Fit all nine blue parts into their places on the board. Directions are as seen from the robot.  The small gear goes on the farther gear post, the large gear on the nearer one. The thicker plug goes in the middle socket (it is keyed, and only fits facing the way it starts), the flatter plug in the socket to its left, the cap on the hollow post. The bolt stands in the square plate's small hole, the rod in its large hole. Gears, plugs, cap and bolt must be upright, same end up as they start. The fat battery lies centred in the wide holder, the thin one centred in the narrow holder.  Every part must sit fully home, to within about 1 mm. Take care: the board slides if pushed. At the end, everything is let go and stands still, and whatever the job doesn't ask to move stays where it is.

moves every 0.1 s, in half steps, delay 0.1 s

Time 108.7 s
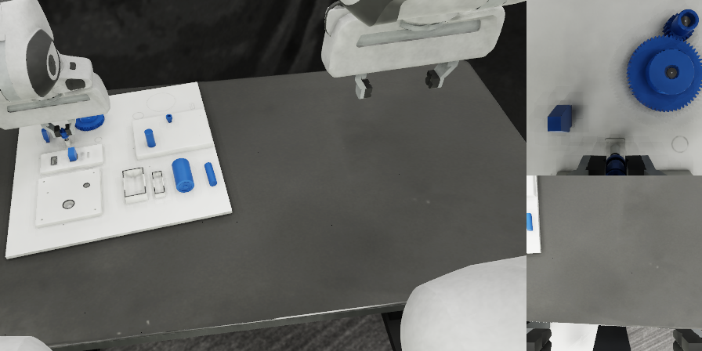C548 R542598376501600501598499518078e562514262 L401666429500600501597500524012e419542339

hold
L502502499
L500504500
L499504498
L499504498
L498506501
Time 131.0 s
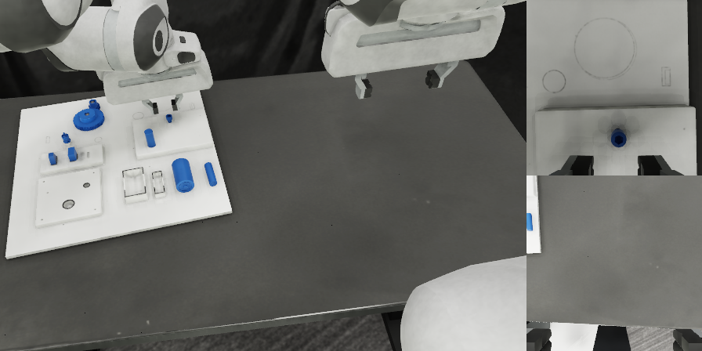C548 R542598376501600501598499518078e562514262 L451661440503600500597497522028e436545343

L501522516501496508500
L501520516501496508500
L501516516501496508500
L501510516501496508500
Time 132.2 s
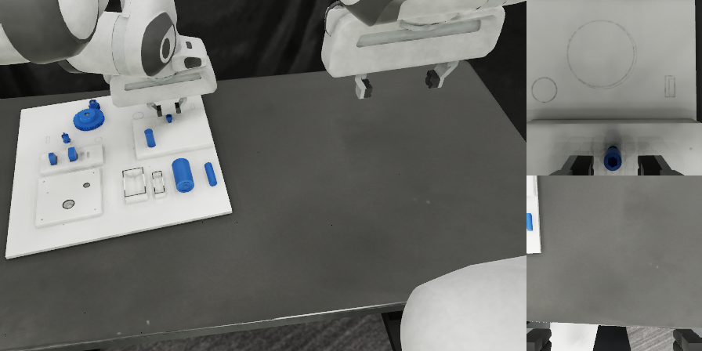C548 R542598376501600501598499518078e562514262 L451665443500600501597500524028e438548345

L497496497
L499496496
L501496497
L501496497
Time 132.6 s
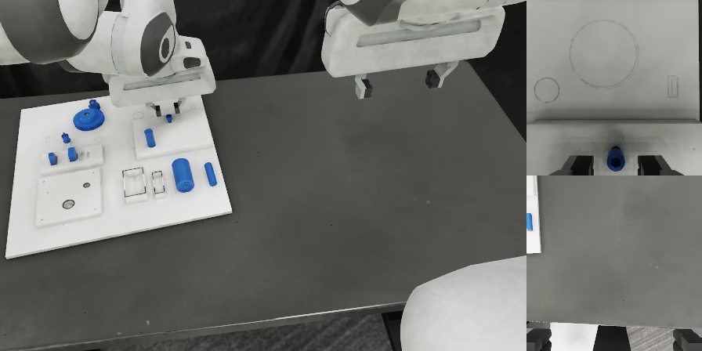C548 R542598376501600501598499518078e562514262 L451665443499600501597500524028e438549345

L501496497
L501496497
L500498500
L500500500
L500508500
L500514500
L500516500
L501522502
L501526502
L501526504
L500524506
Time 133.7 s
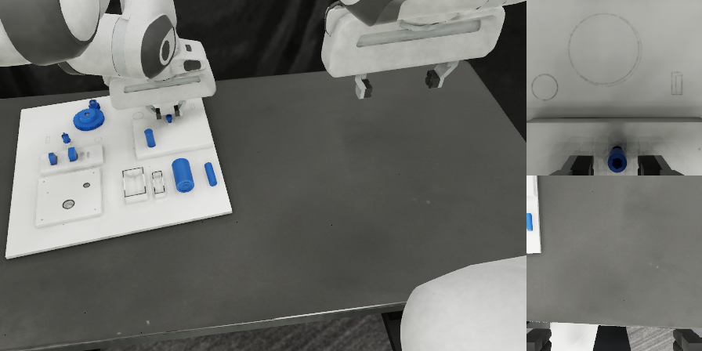C548 R542598376501600501598499518078e562514262 L451667442499600500597501524028e438549345

L501520508
L501516508
L501514510
L501512510
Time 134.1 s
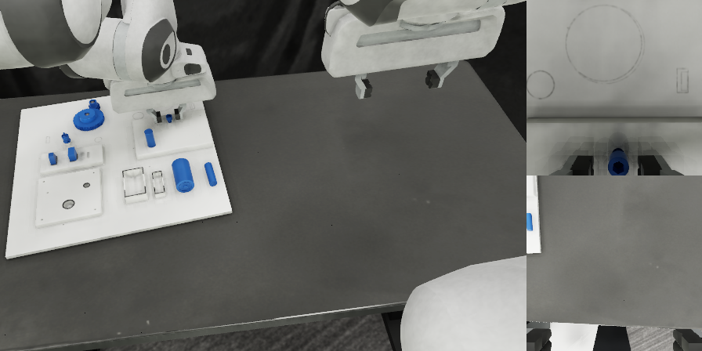C548 R542598376501600501598499518078e562514262 L451668442499600499597501524028e438550346

L501510510
L501510508504500499495
L501510508504500499495
L501510508504500499491
L500508506502500499491
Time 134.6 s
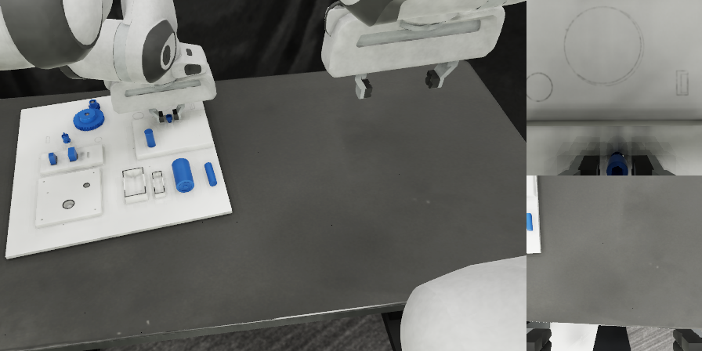C548 R542598376501600501598499518078e562514262 L451669442500600500597500524020e438551346

L499504504500500500495
L499502503500500500495
L499502503500500500494
L500502500500500500495
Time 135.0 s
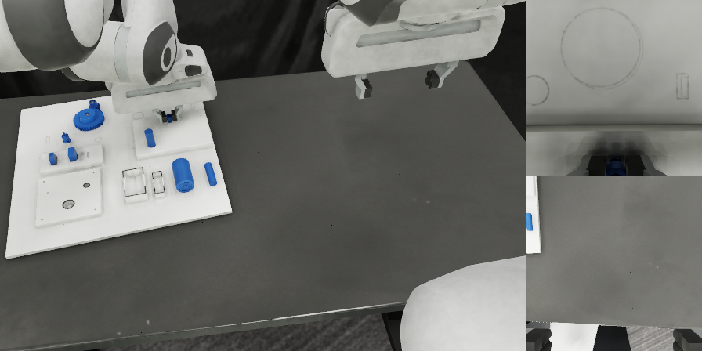C548 R542598376501600501598499518078e562514262 L451670443500600500597500524011e438551346

L500502500500500500495
L500502500500500500495
L500500500500500500506
hold
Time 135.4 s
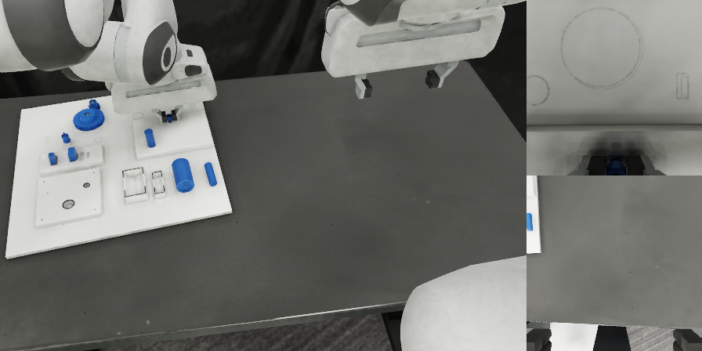C548 R542598376501600501598499518078e562514262 L451670443500600500597500524011e438551346

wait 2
L499488496
L498476492
L498456492
L497434490
L491412484
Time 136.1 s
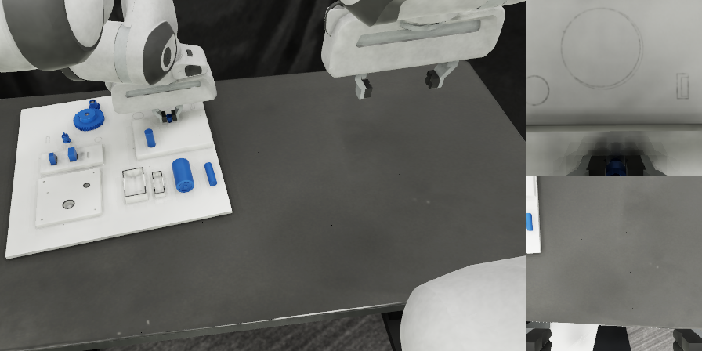C548 R542598376501600501598499518078e562514262 L451669443500600500597500524011e438551346

L484392476497500499500
L468394453
L454404427493500498500
L447422408489500497500
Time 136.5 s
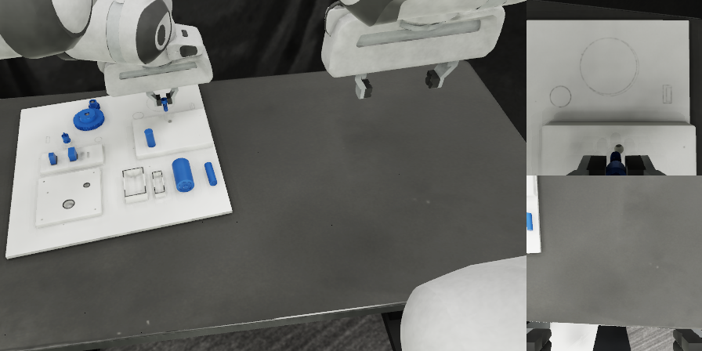C548 R542598376501600501598499518078e562514262 L449658444499600502597500525011e437545343

L443442394486502496500
L443452388486504494500
L454462395487504494500
L457476392489504491500
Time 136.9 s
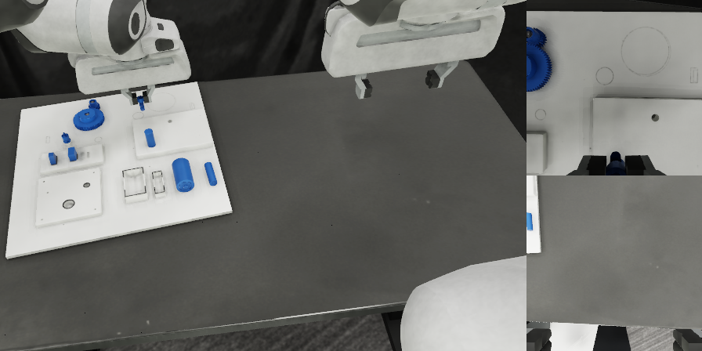C548 R542598376501600501598499518078e562514262 L439652435498600497597503526011e434537337

L457488392489504491500
L456498388489504491500
L471496410493504490500
L470498411494502489500
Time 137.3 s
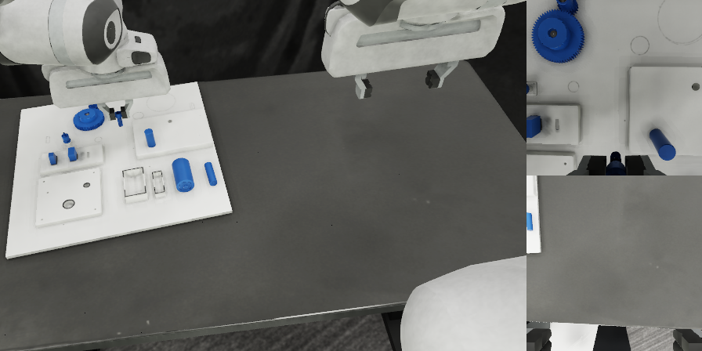C548 R542598376501600501598499518078e562514262 L430653423498600491597504525011e430532332

L466498408494502489500
L458500400493502490500
L469494415494502489500
L466494414494500489500
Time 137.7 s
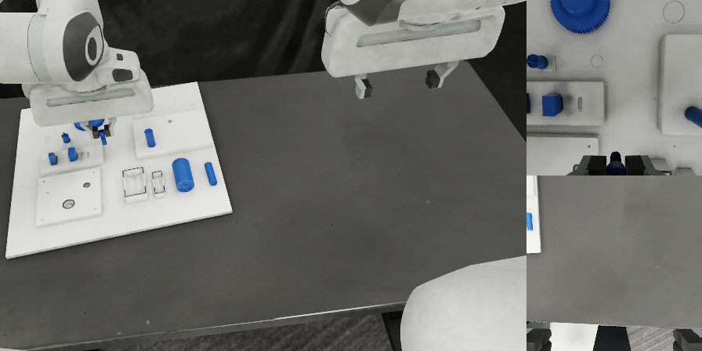C548 R542598376501600501598499518078e562514262 L424656415499599488597504524011e428530330

L469494417497500490500
L472494419497500490500
L482504430497502490500
L490510442497502490500
